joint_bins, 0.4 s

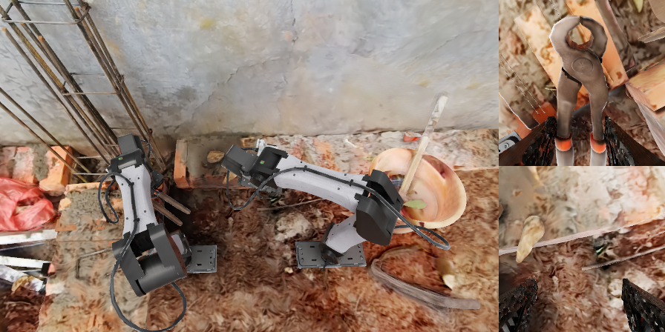R joints 58 84 65 -60 24 68, 209 -23 128, 43 -7 -90, -23 -97 -3, 80. L joints 21 65 48 -62 -8 -36, 185 328 102, 12 20 -97, 84 -54 -1, 46. Camera -177 32 948, 46 -2 -89, -4 -100 0

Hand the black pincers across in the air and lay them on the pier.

126 157 154 122 125 149 215 172 145 140 133 137 163 0
